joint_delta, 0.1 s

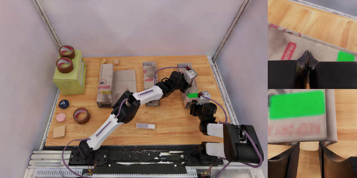R joints -3 74 7 39 -4 -3, 299 -311 38, 89 3 -46, 4 -100 1, 34. L joints -53 151 127 8 14 5, 408 -289 113, 38 -89 -27, -92 -39 0, 0. Camera -177 42 951, 55 2 -83, 1 -100 -2

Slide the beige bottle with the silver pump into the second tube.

R510570484654504513466 L499506497483500500500
